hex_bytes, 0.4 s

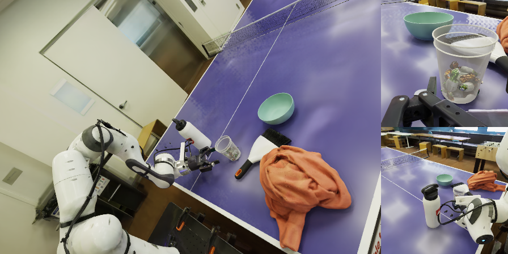R -402 648 743, 97 24 0, 1 -2 -100, 88. Camera 718, -41 45 79, 74 68 0

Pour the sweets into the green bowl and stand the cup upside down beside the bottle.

7FE7FB8037FE80380A014
